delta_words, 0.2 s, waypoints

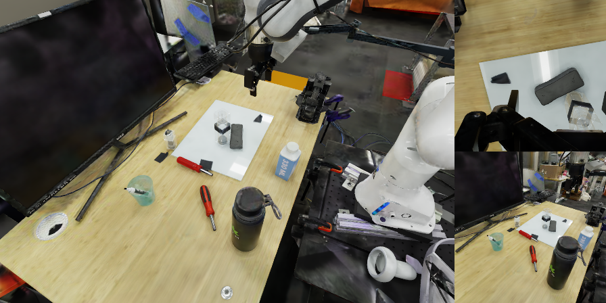R 111 448 681, 11 99 4, -59 9 -80, 87. Camera 717, 0 74 67, 100 0 0

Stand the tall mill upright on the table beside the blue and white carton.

R left 48 down 18 away 10 tipnear 1 cw 5 tipleft 2
